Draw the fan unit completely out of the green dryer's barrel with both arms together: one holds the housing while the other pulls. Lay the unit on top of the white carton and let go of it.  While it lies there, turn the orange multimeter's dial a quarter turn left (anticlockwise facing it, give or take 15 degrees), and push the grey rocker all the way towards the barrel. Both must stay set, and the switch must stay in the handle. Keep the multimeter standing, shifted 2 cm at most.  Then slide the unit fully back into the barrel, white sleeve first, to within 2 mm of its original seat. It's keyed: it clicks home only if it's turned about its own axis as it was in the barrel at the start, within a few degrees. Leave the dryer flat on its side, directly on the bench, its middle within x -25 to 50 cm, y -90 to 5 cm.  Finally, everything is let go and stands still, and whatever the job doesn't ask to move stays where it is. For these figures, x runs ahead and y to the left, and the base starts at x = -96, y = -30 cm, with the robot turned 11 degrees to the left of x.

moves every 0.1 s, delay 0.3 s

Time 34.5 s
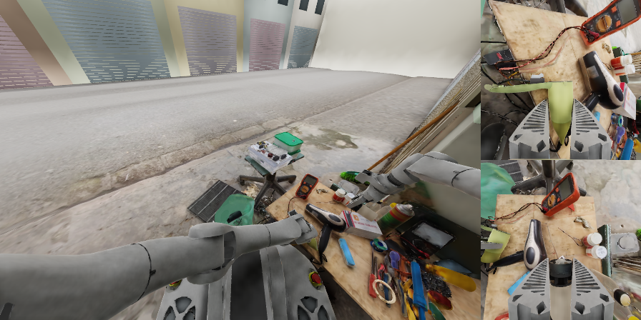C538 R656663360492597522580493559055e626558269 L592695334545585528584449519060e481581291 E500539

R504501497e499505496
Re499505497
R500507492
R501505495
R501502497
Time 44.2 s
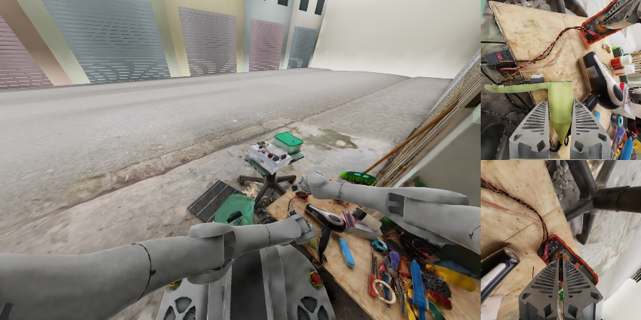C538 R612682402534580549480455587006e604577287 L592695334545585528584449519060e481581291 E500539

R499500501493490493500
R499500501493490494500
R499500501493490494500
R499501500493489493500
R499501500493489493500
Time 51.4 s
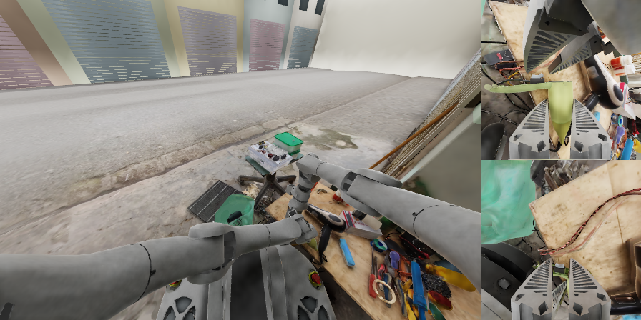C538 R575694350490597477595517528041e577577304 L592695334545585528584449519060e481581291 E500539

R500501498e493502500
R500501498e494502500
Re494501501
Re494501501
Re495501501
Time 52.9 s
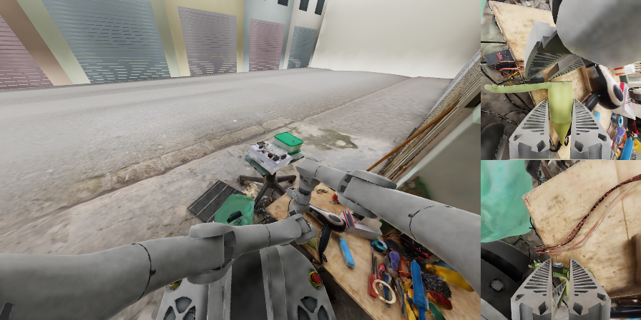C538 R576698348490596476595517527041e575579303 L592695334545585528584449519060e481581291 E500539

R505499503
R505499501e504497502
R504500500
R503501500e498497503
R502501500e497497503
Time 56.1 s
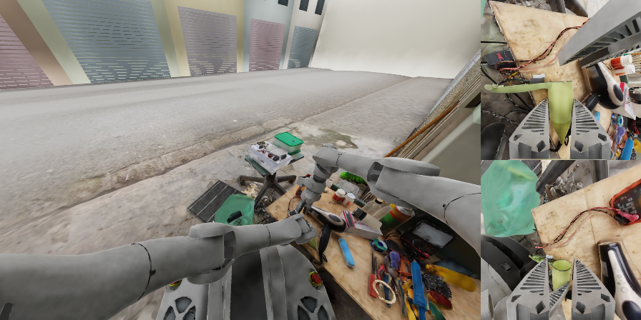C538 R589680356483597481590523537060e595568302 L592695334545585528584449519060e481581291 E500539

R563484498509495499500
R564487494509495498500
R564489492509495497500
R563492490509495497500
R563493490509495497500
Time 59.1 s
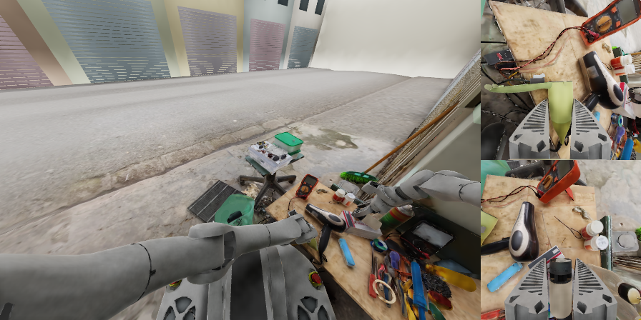C538 R664675356492597524578490562069e625559270 L592695334545585528584449519060e481581291 E500539

R500501499500500500495
R501501499500500500495
R501500499500500500495
R500500499499500500495
R500501500499500500495
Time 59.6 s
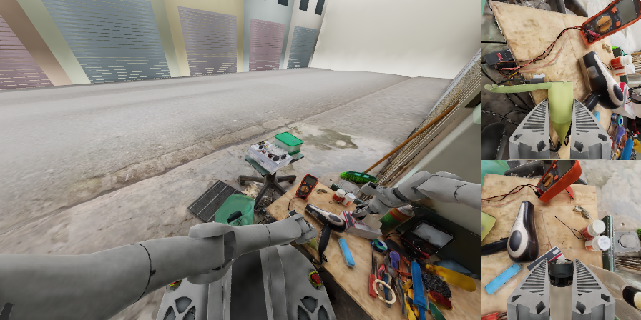C538 R664676356492597525578491562060e625560271 L592695334545585528584449519060e481581291 E500539

R500500500500500500495
R501500500500500500495
R501500500500500500495
R500500500500500500507
hold
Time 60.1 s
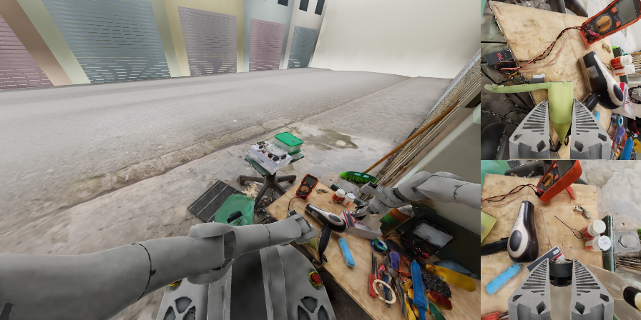C538 R664676356492597524578491562055e624560271 L592695334545585528584449519060e481581291 E500539

hold
hold
hold
R501492500500500500504
R500485500
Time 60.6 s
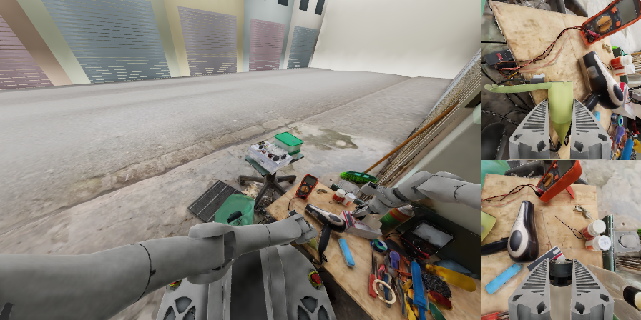C538 R664676356492597524578491562055e625560271 L592695334545585528584449519060e481581291 E500539

R493477503498502500500
R485473507495504500500
R470471515493507501500
R459471520492509501500
R449477522492509503500
R446482522493509505500
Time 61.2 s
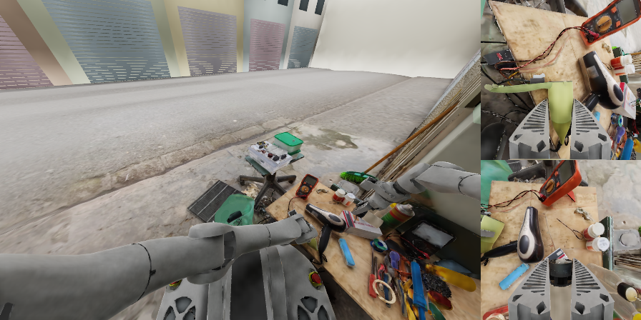C538 R659668356493598519580495559055e626555272 L592695334545585528584449519060e481581291 E500539

R445491522495509506500
R443496522497509507500
R445502521498509507500e480514523
R446506521498508507500e478517522
R447519512497507507500
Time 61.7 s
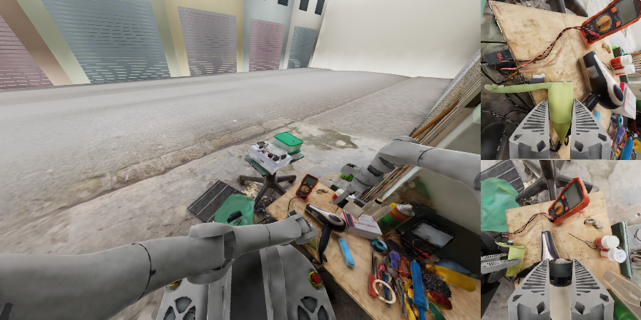C538 R635661365488599508589507545055e621554284 L592695334545585528584449519060e481581291 E500539

R446519517500507508500
R448521518501506508500
R450524515500505507500
R451529512500504507500
R451533510501504507500
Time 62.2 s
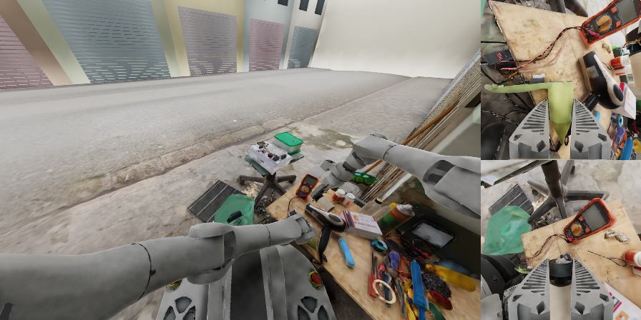C538 R609665377476597511593519533055e610561294 L592695334545585528584449519060e481581291 E500539

R456539502502502506500
R460544493501501506500
R471541485500500505500
R479536482500500504500
R488525486
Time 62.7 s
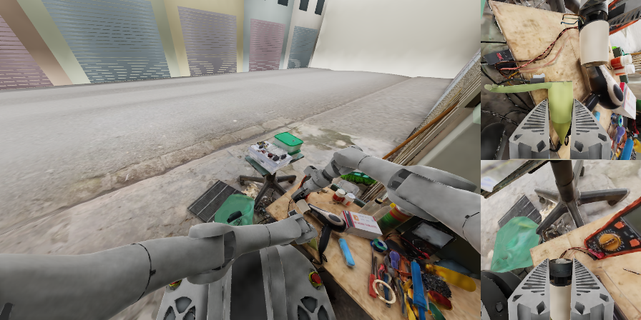C538 R587680382467593515592528527055e600571297 L592695334545585528584449519060e481581291 E500539

R492517489500500502500
R494507496
R497502499
R498499501
R498499502
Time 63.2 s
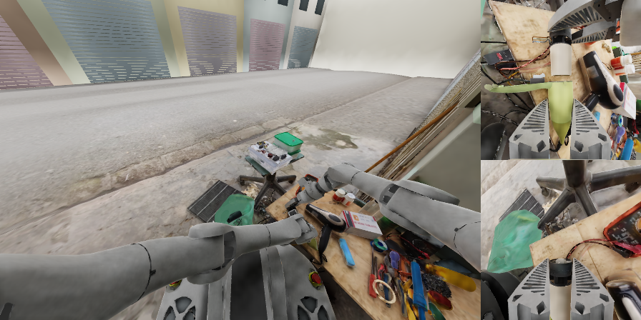C538 R580693376463592515591532528054e597578293 L592695334545585528584449519060e481581291 E500539

R498499502
R498499502
R498499501
hold
hold
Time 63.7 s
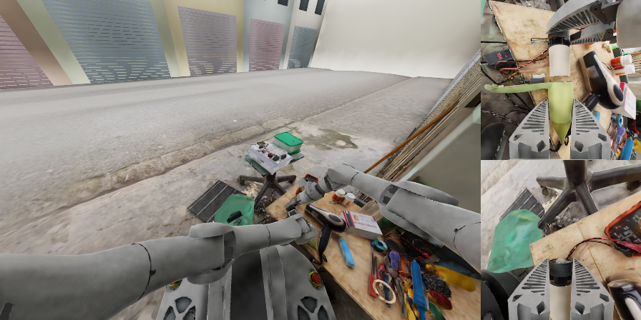C538 R579694375462591515590533528054e597578293 L592695334545585528584449519060e481581291 E500539

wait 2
R502500497499499499500
R503500495
R504500493
R504501491
R503501490
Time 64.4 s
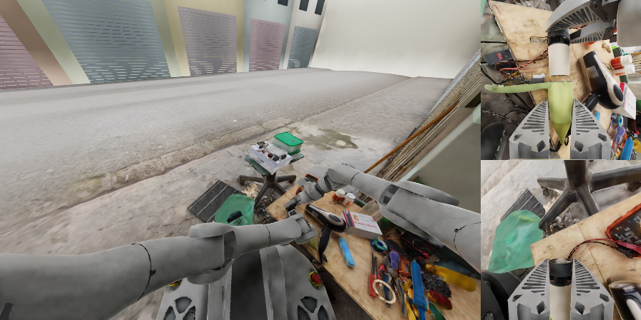C538 R579693376462591515590533528054e597578293 L592695334545585528584449519060e481581291 E500539

R503501490
R503502491
R503502491
R502501493
R502501496
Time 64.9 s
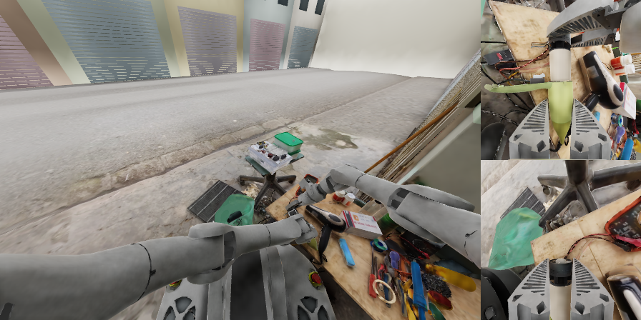C538 R580693373462592515590533529054e600578290 L592695334545585528584449519060e481581291 E500539

R501501498
R500501498
hold
hold
hold
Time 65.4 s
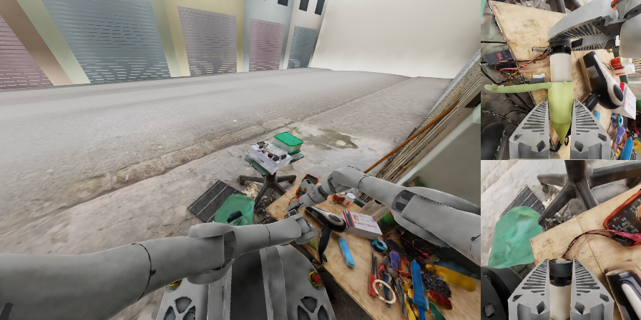C538 R581693371463592514590532528054e602578288 L592695334545585528584449519060e481581291 E500539

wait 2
R502500493500500500507
R504501488
R507502482
R508502481
R508502480
R508502480
R508502480
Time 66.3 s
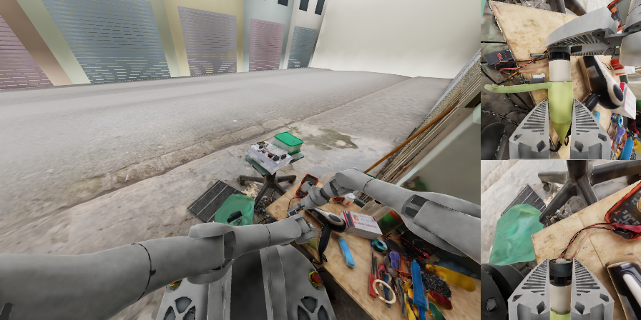C538 R582693366462591514590533528054e606578283 L592695334545585528584449519060e481581291 E500539

R508502481
R507502483
R507502485
R505501489
R504500494
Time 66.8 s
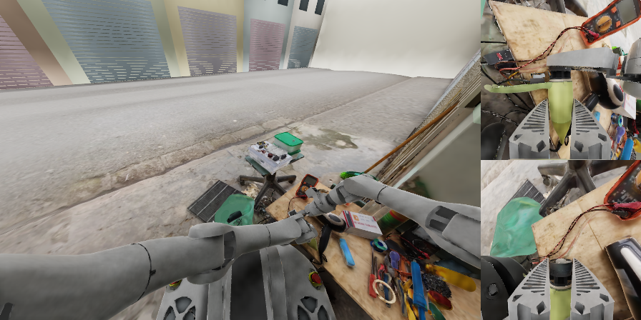C538 R585694357462592514590533528055e613577275 L592695334545585528584449519060e481581291 E500539

R503500496
R503500497
R503501496
R503501495
R502501494
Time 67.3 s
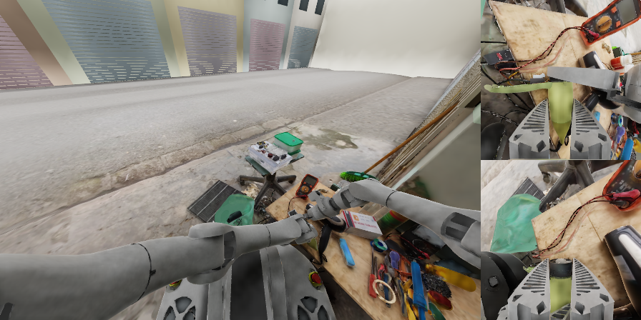C538 R586694352462592514590533528055e616576271 L592695334545585528584449519060e481581291 E500539

R503502493
R502502494 L498501501
R501502495 L498501501
R501502495 L498501502
R501502496 L498501502
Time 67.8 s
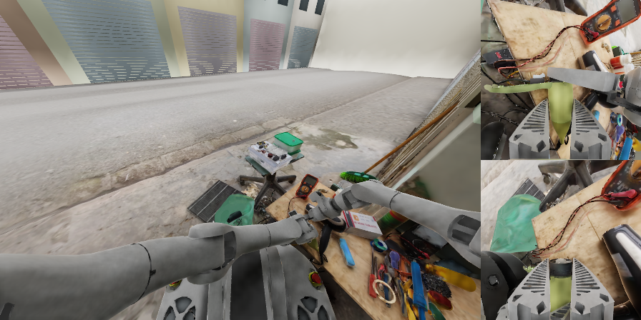C538 R587694351462591515590532528055e617576269 L592694333545585527584449519060e481581291 E500539

R501502496 L498501503
R501502496 L498501503
R501502496 L497501503
R501502496 L497501503
R501502496 L497501503
R501502496 L498501502
R501502496 L498501502
R501502496 L498501503
R501502496 L498501503
R501502495 L497501503
R501502495500500499500 L497501503
R501502495500500498500 L497501503
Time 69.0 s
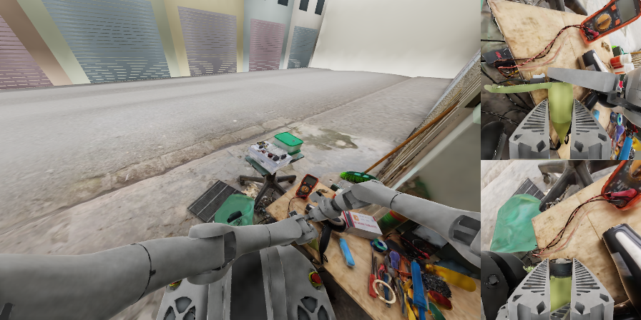C538 R587694351463591515590532528055e617576269 L593695333545585527584449519060e481581291 E500539

R501502494500500497500 L498501503
R502502494 L498501503
R502503493 L498501502
R502503493 L497501503
R502502494 L497501503
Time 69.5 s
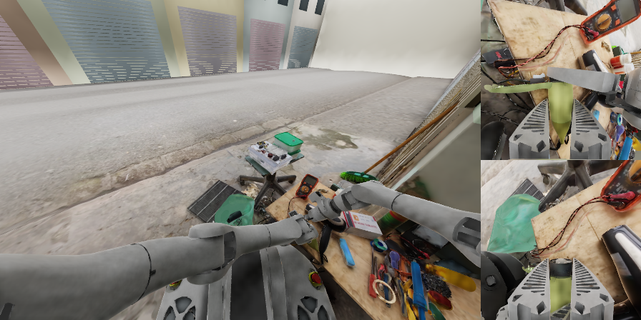C538 R587694351465592517591529529055e618575267 L593695333546585527584449519060e481581291 E500539

R501502494 L497501503
R501503494 L497501503
R501503494 L497501503
R501502494 L497501503
R501502494 L497501503
R502503494 L497501503
R502503494 L497501503
R501503494 L497501503
R501503494 L497501504
R501503494498500501500 L497501504
R501503494 L497501503
R501502495498499502500 L497501504
R501502495498499502500 L497501504
R501502496498500502500 L497501504
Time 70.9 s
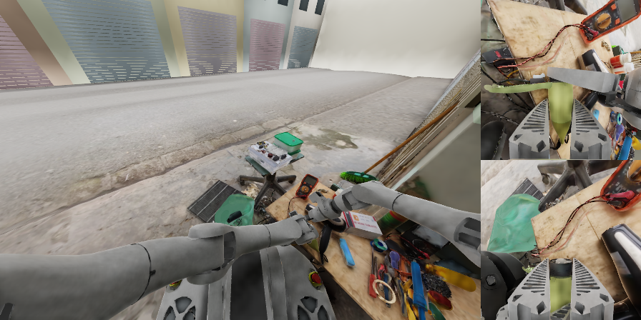C538 R587694351464592517591530529055e618575267 L593694333546585527584449519060e481581291 E500539

R501502496 L497501504
R501502498499500502500 L497500504
R501501498 L498500503
R501501499499500502500 L499500503
R501501499 L499500503
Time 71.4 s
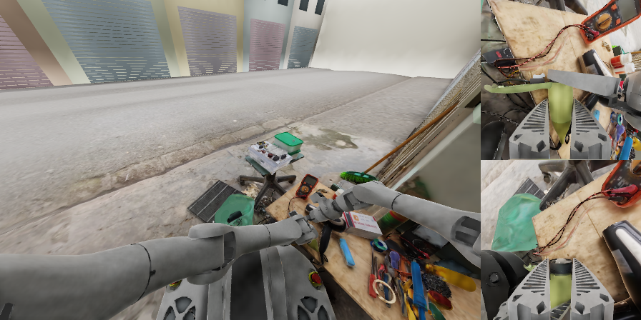C538 R587694350461591514590534528055e617575268 L592695333545585527584449519060e481581291 E500539

R501501499 L499500503
R501502498 L499500503
R501502498 L499500503
L499500503
L499500503
